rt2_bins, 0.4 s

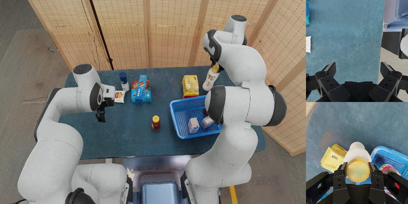R 584 -397 300, 1 3 -100, -86 -51 -2, 40. L 322 247 300, -5 0 -100, -100 0 5, 85. Camera -121 2 1122, 51 -1 -86, -6 -100 -2

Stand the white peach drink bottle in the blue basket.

0 111 177 149 128 128 104 254 128 128 128 128 128 128 0
